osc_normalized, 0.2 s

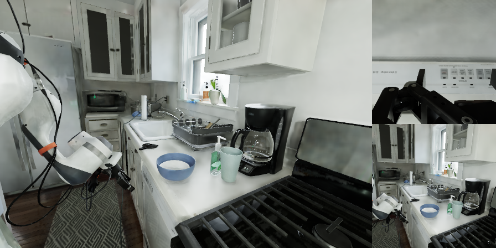R 485 156 -110, 51 -31 -80, 50 86 -1, 86. Camera 16 -403 365, 85 47 -21, 49 -87 4

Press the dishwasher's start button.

[0.002, 0.000, -0.003, 0.001, 0.001, 0.004, -1.00]
